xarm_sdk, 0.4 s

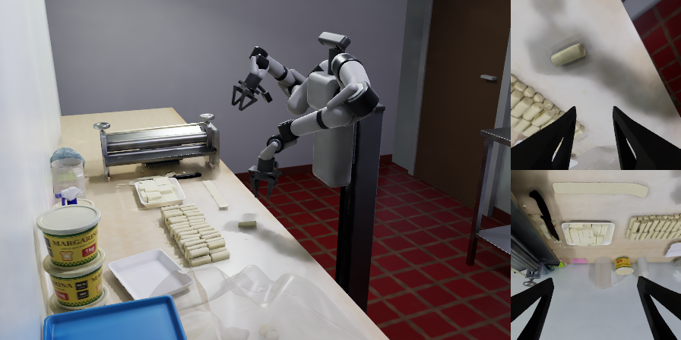R 276 -254 362, 56 -1 -83, 1 100 0, 89. L 325 144 138, 13 4 -99, -79 61 -8, 40. Camera 927 1694 837, -33 -88 -34, -94 35 0
right.set_servo_cartesian([276.0, -253.7, 362.2, -179.7, 33.9, 179.7])
right.set_gripper_position(844)
left.set_servo_cartesian([324.7, 143.5, 137.9, -175.4, 6.1, -127.2])
left.set_gripper_position(376)

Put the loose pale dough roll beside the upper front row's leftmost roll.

right.set_gripper_position(842)
left.set_servo_cartesian([341.3, 122.0, 121.1, -174.8, 11.8, -151.5])
left.set_gripper_position(385)
